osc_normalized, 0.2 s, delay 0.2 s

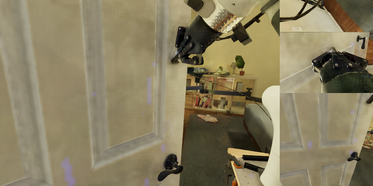R 417 159 504, 55 -57 -61, -43 44 -79, 0. Camera 362 726 548, 28 -92 -26, -96 -29 0

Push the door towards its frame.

[0.110, -0.077, 0.001, -0.006, 0.006, 0.037, 1.00]
